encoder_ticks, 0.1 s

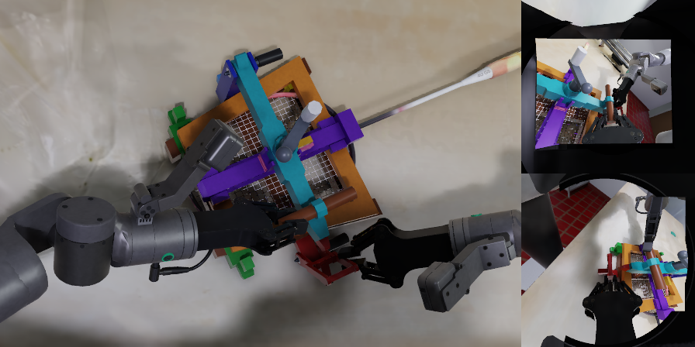R joints 79 64 -118 -112 20 -19 28, 259 -62 73, -11 80 -59, 83 40 39, 11. L joints -52 70 90 -118 -95 9 -24, 298 23 131, 17 -95 -28, -65 -32 69, 17. Camera 178 198 848, 24 -18 -96, 1 -98 18
2952,2778,700,776,2274,1827,2368,11,1458,2850,3076,704,965,2155,1778,17

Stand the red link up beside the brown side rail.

2979,2722,714,820,2389,1875,2474,0,1458,2850,3076,704,965,2155,1778,2
